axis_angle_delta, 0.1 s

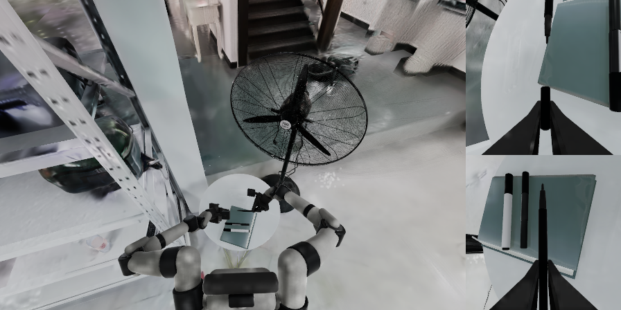R 420 -94 88, -26 61 -75, 92 -8 -38, 9. L 427 73 81, 45 -61 -65, -82 2 -58, 10. Camera -73 2 1182, 64 1 -77, -3 -100 -3

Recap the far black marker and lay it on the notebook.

right position: 0.3 0.1 0.4; rotation: -0.65 -0.68 -0.35 0.7; gripper: 0.0
left position: 0.5 -2.4 0.6; rotation: 0.11 -0.69 -0.72 3.8; gripper: 0.0
